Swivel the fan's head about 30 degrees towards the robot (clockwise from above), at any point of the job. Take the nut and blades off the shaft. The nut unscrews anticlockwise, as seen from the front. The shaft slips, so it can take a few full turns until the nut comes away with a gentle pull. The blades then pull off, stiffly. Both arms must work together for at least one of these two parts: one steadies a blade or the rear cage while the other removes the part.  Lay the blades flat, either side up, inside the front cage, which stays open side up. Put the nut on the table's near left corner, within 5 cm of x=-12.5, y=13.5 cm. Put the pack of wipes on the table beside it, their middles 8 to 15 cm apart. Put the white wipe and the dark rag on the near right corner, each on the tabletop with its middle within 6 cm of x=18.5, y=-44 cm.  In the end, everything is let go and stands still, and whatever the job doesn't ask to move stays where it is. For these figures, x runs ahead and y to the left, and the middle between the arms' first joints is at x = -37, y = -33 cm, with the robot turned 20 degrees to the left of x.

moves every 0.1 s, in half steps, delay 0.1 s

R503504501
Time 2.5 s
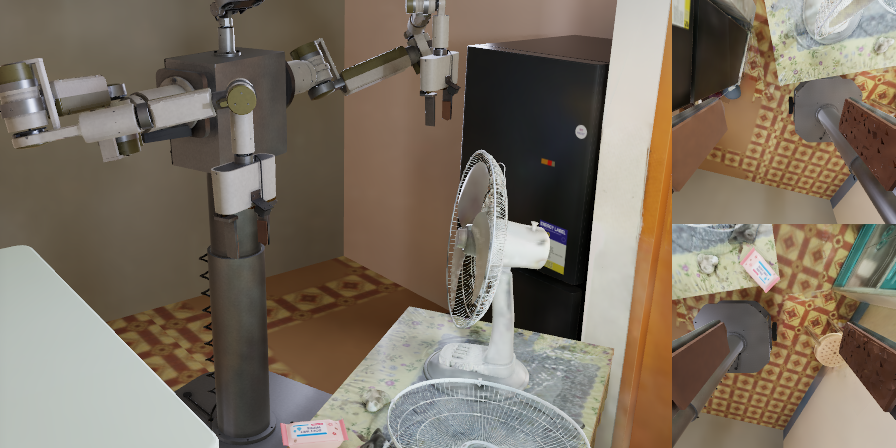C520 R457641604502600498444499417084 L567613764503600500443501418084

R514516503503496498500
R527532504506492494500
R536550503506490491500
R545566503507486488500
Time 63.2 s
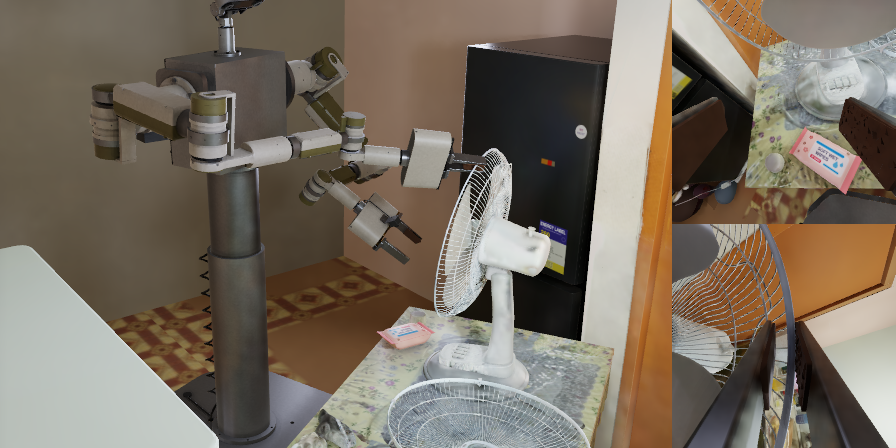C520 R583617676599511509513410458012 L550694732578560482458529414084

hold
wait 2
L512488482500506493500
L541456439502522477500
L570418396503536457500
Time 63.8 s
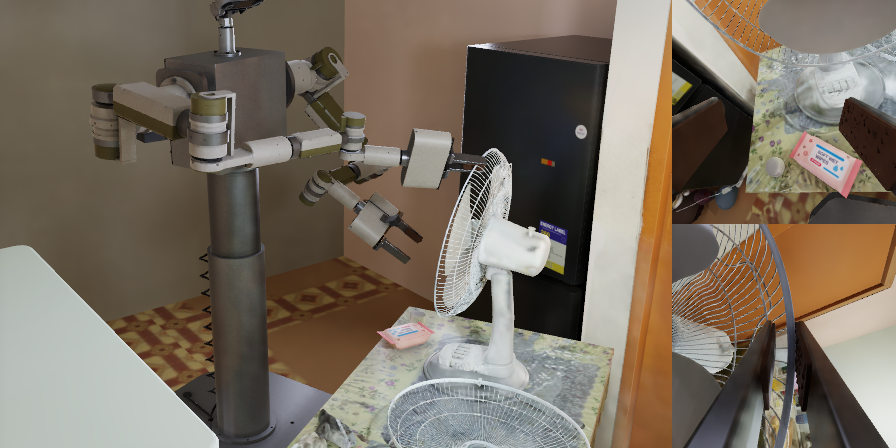C520 R583617676599511509513410458012 L554690726580554476453533418084

L579386373507542442500
L567372373510540436500
L548384396512532442500
L524426438510520462500
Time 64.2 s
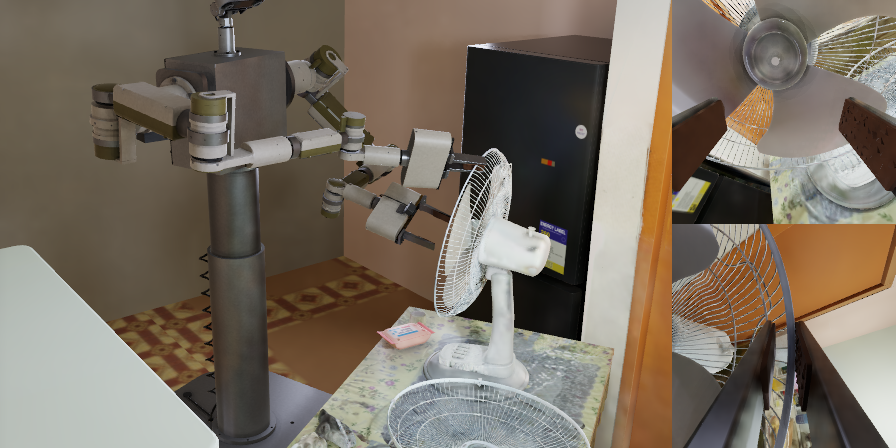C520 R583617676599511509513410458012 L568663698586517452453562437084

L509472477504506485500
L502496496
hold
hold
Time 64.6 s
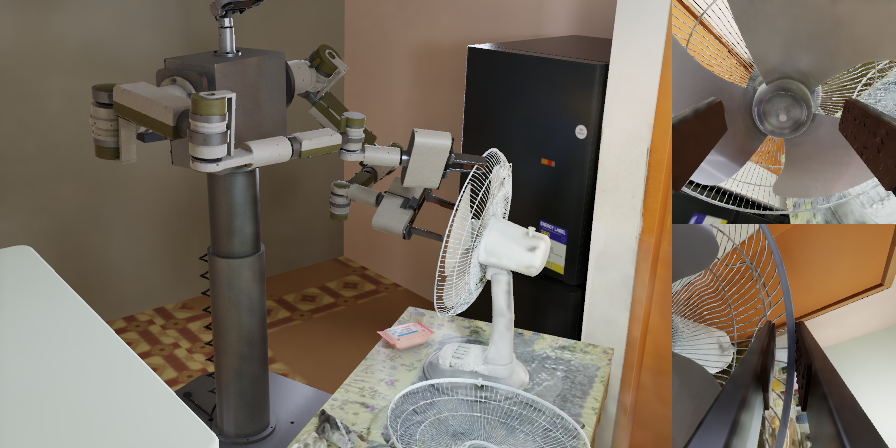C520 R583617676599511509513410458012 L569661696586514451455565439084

hold
L510500493
R500502500 L520502487
L524502486502500499500
L523502487503498498500
L521502488
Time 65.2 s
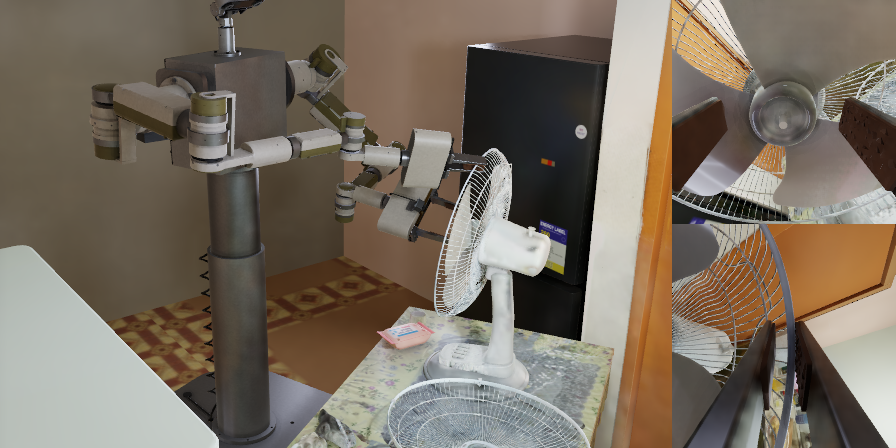C520 R583617676599511509513410458012 L573661694586514452455566439084

R500502500 L518502488502500499500
L513502491
L513502494
L513502494
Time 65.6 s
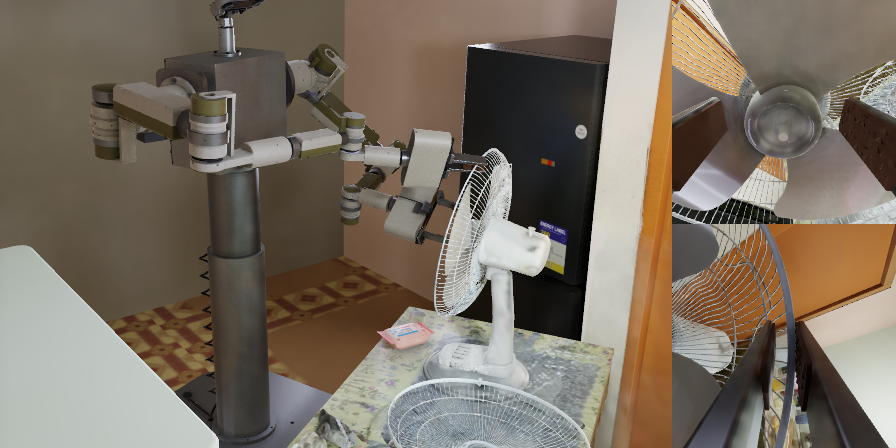C520 R583617676599510509513410458012 L577662692586514452456567440084

L514502493
L513502494
L510500493
L510500493
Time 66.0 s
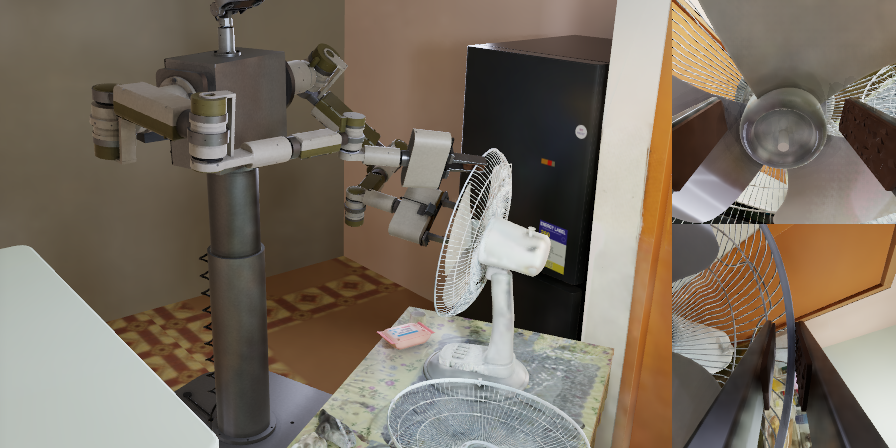C520 R583617676599510509513410458012 L579662690586514452456567440084

L509502496
L506502498
L505500497
L507500496
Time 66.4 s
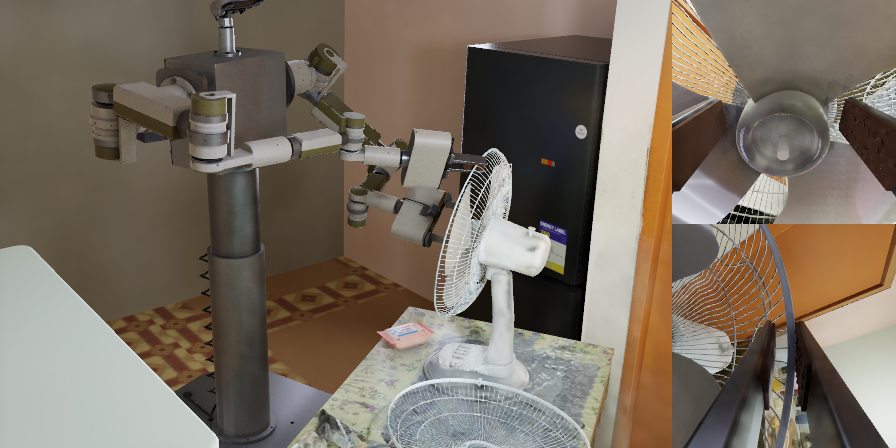C520 R583617676599510509513410458012 L581663690587514452456567440084

L508500497
L503500498
L500500500500500500476
L500500500500500500476
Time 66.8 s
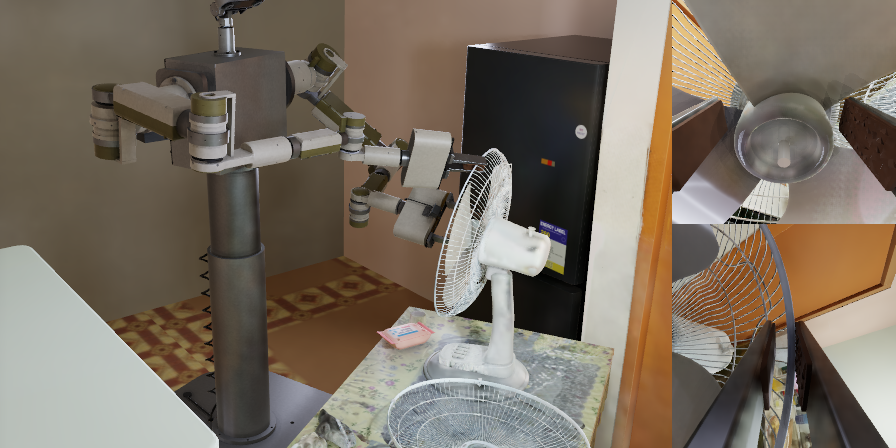C520 R583617676599510509513410458012 L581663689586514452456567440071

L500500500500500500489
L500500500500500500489
L500500500500500500489
L498500501
L497500502
L495500503
L495500503
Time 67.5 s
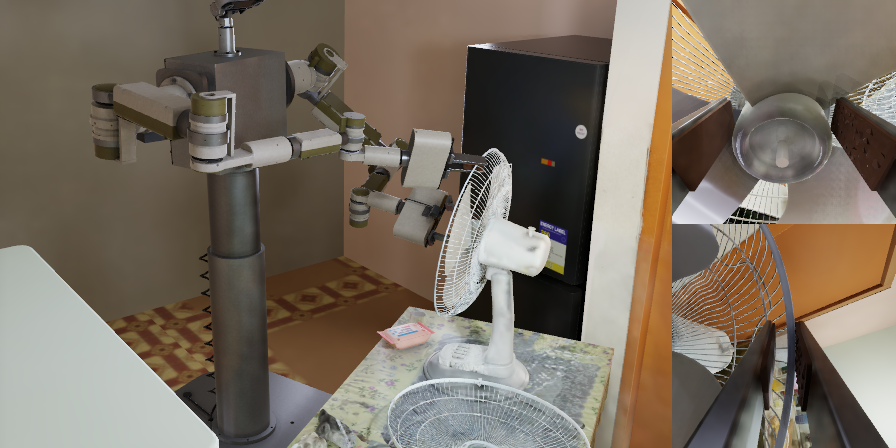C520 R583617676599510509513410458012 L581663689586514452456566440071

L496500501
L496498501
L497498502
L497500502
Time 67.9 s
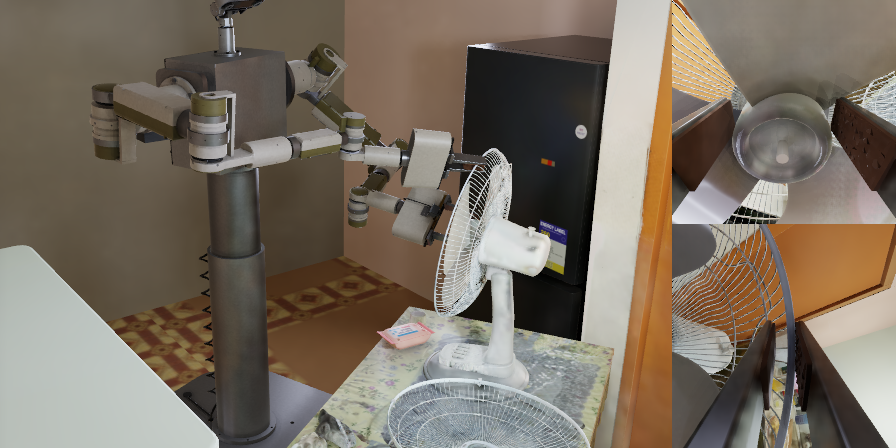C520 R583617676599510509513410458012 L580663690586514452456566440071

L495500503
L495498503
L497498502
L496500501
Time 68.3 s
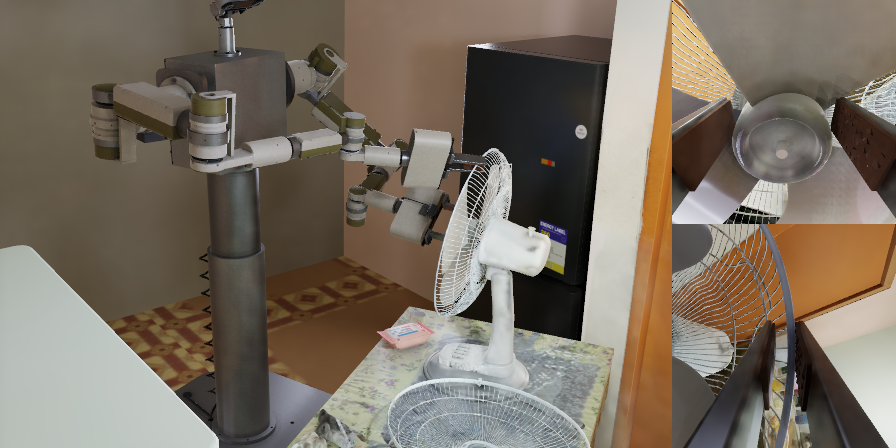C520 R583617676599510509513410458012 L579662690586514452455566440071

L496500501
hold
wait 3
R500498500500500500521
R500496500500500500521
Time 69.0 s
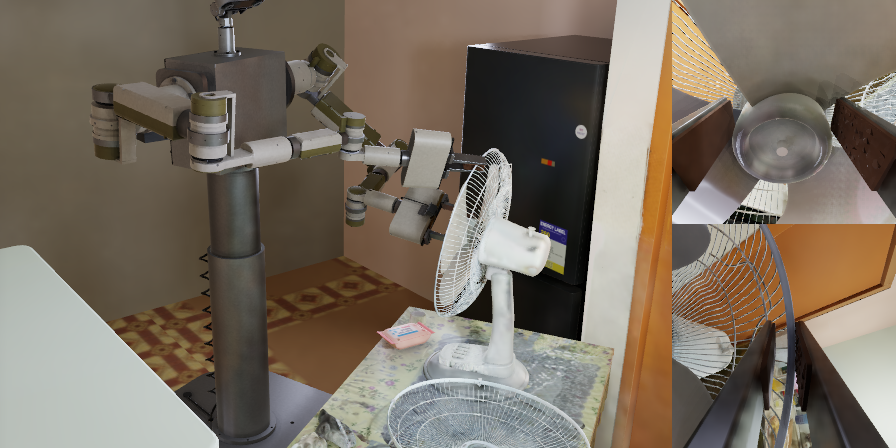C520 R583618676599511509514411457023 L579662690586514452456567440071

R489496498500500500510
R476496497
R472496497
R473496496
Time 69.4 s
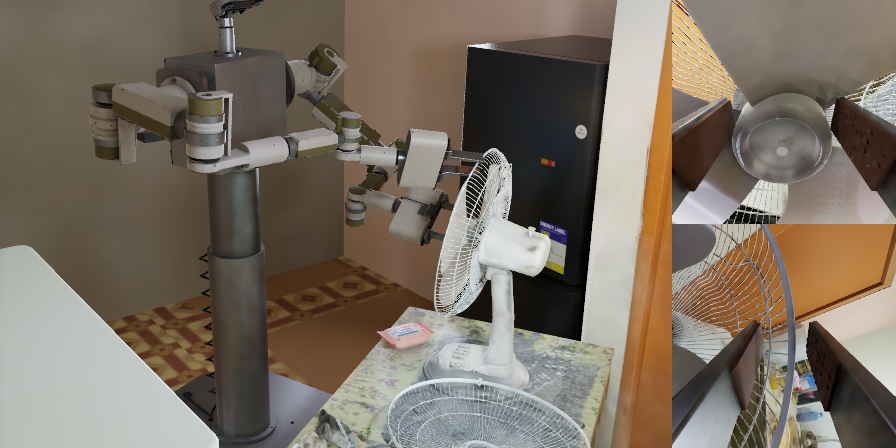C520 R579617675599511509514411457032 L579662690586514452456567440071

R473496496
R473496496
R474498498
R483498497
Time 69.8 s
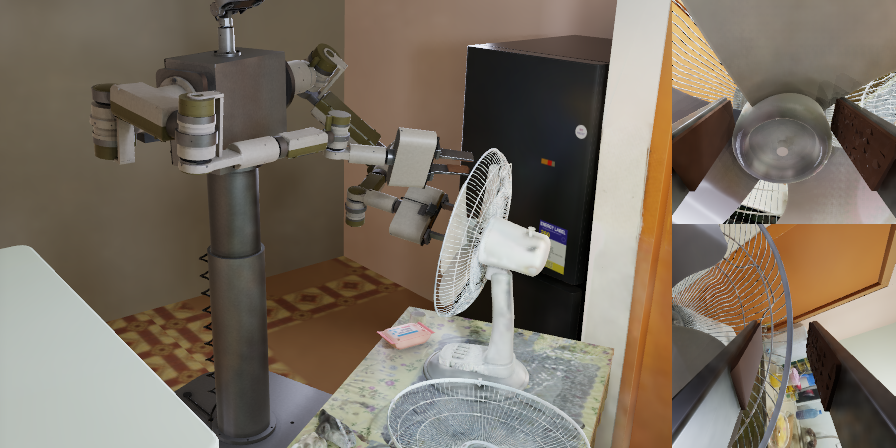C520 R573617675599511509514411457032 L579662690586514452456567440071

R461474478
R433448458
R459464467
R489488488
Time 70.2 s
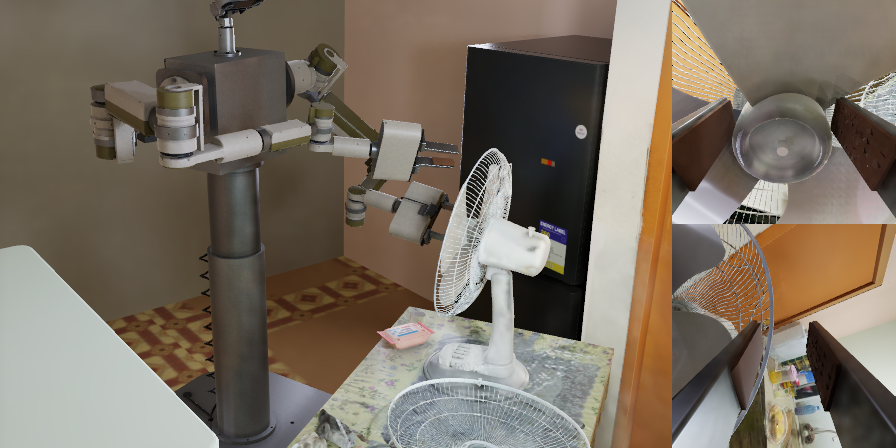C520 R565610669599511509513411457032 L579662690586514452456567440071

hold
hold
L490498507
L479496512
L474496512
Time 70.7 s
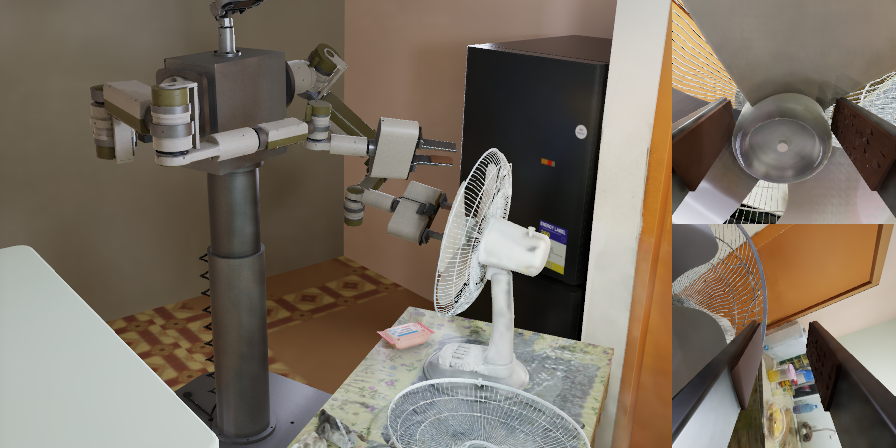C520 R565610669599511509513411457032 L577662691586514452456567440071

L474498512
L482498509
L484498508
L481498511
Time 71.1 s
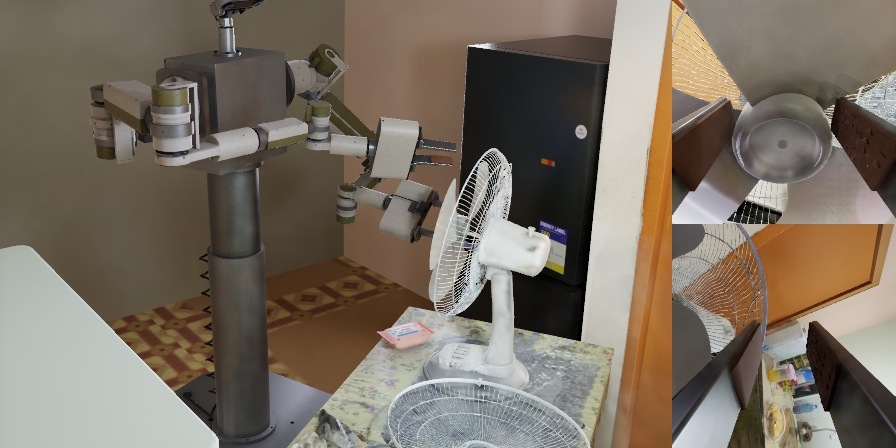C520 R565610669599511509513411457032 L572661694586514452456567440071

L479498512
L481498511
L482498509
L484498508
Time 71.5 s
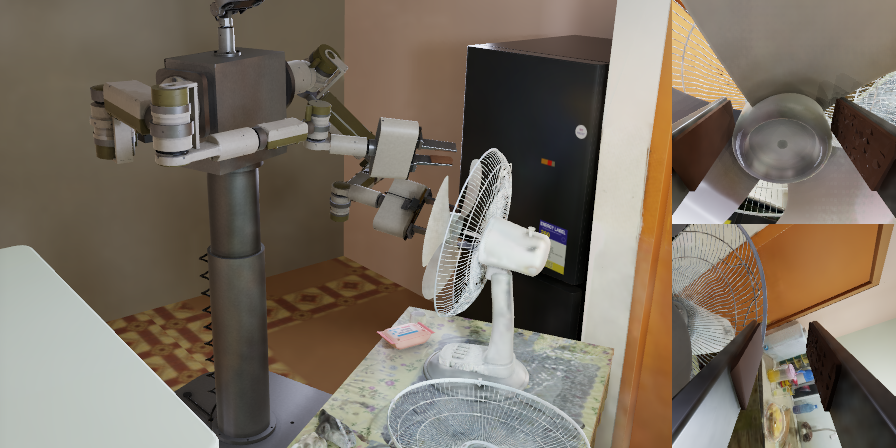C520 R565610669599511509513411457032 L568660696586514452456567440071

L470480516
L453462524
L470478513
L492496503
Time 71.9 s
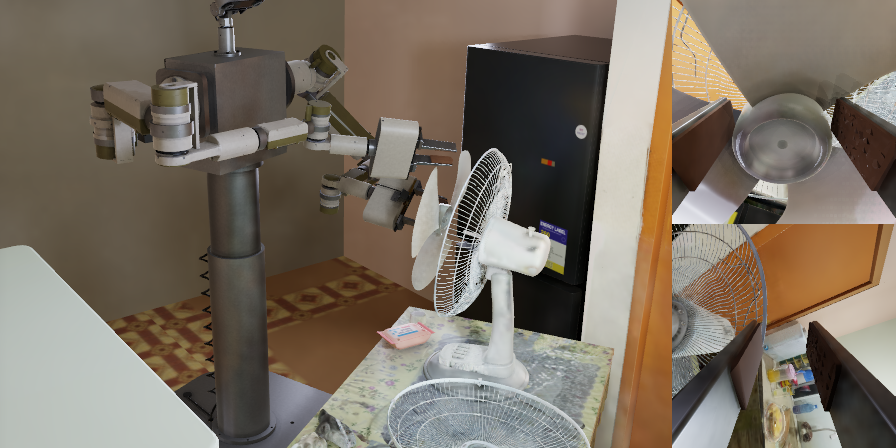C520 R565610669599511509513411457032 L562655700586514452456567440071

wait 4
R502498499
R502492496506498498500
R503484493514492496500
R503476491518488495500
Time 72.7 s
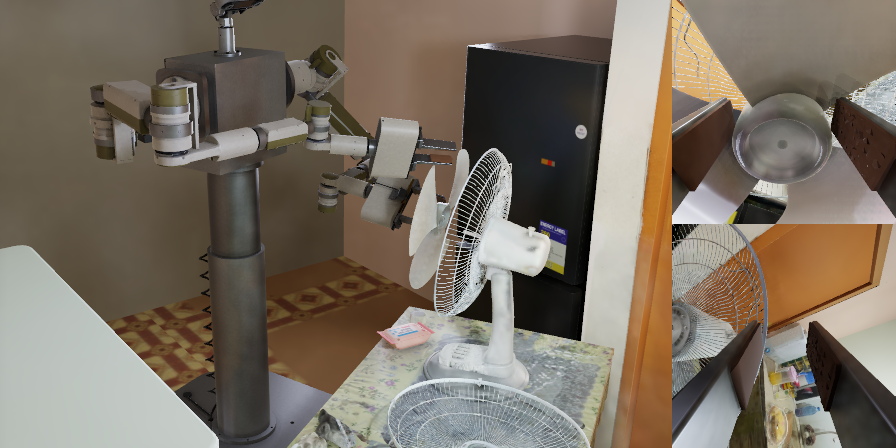C520 R565608670599508514514414451032 L562656700586514452456567440071

R502474484523486494500
R497472481526482495500
R492474477528480498500
R484476477527478501500
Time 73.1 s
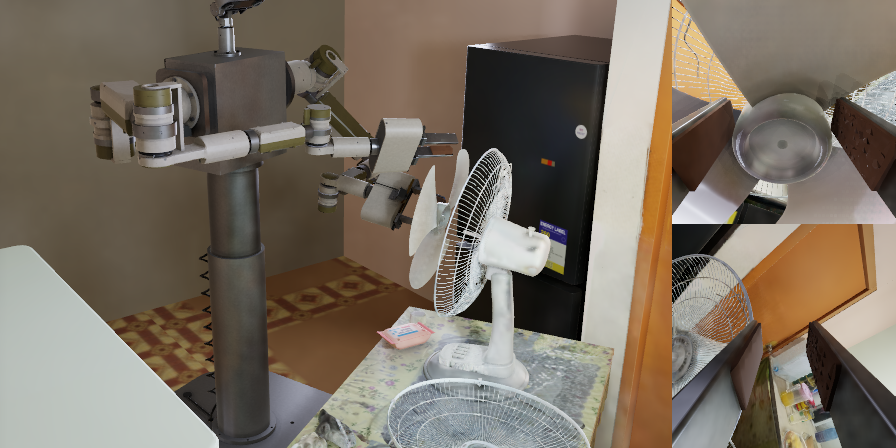C520 R563602667595502530521425437032 L562656700586514452456567440071

R476480471527478504500
R469488468524476508500
R463496470522476512500
R457500468522478514500
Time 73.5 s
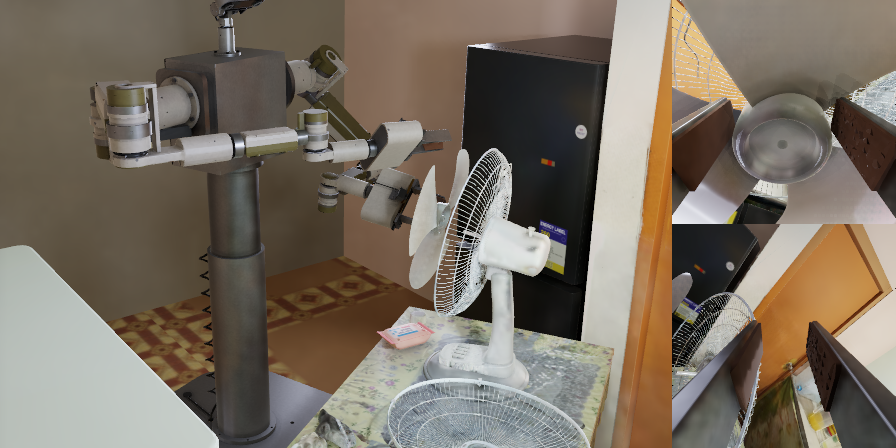C520 R555600662588501548539440430032 L562656700586514452456567440071

R454506468518478517500
R454512468513482516500
R458514470513486516500
R462512475510488515500
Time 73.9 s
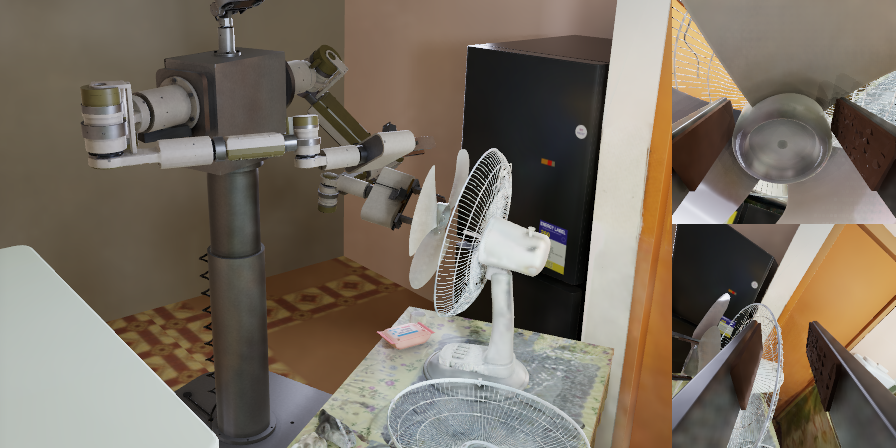C520 R547602658580505559554452431032 L562656700586514452456567440071

R472510480506492513500
R484506487504496507500
R494502494
hold
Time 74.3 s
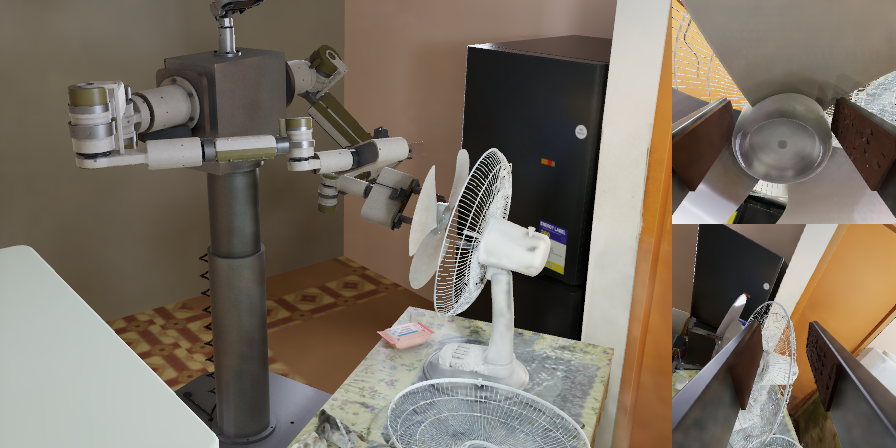C520 R543604655578507563559458431032 L562656700586514452456567440071

hold
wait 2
R503502501499496503500
R507512507501492509500
R513524516503486515500
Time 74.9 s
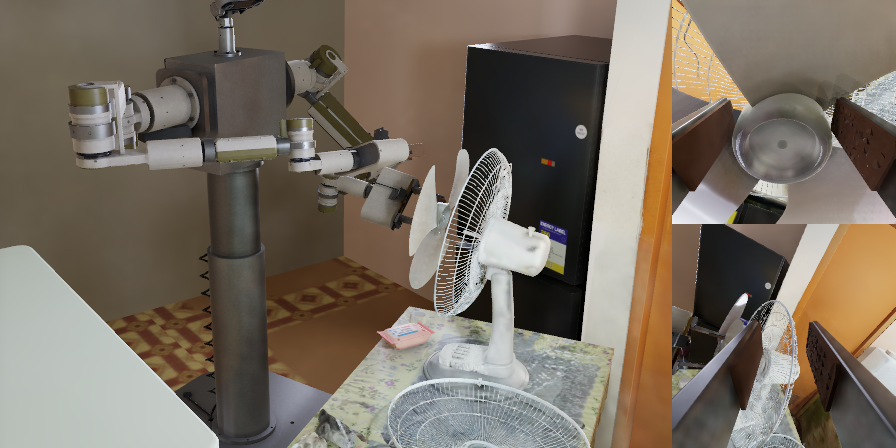C520 R543605655575509565563460433032 L562656700586514452456567440071

R513538520503480522500
R515552519501478531500
R512562518501480538500
R507568514497480543500
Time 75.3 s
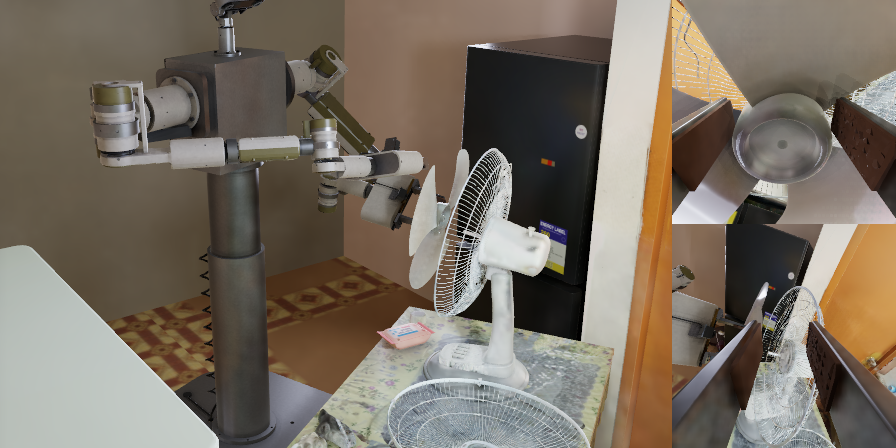C520 R545618659558527577582481445032 L562656700586514452456567440071

R500568507496484544500
R497564502495488542500
R493556497494490538500
R493542497494494531500
